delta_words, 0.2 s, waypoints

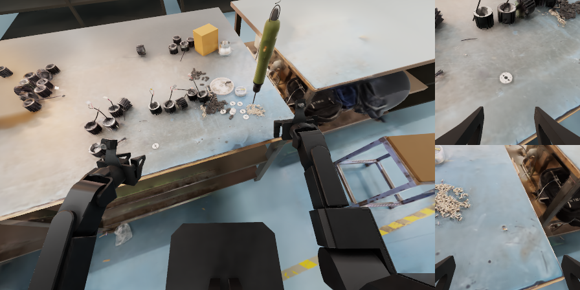R 273 507 394, 4 54 84, 99 -14 4, 99. L -267 470 226, 14 55 82, 99 0 -17, 48. Base. Camera 572, -1 87 50, 100 1 0

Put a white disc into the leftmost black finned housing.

L right 0 tipaway 0 open 1 B519508492
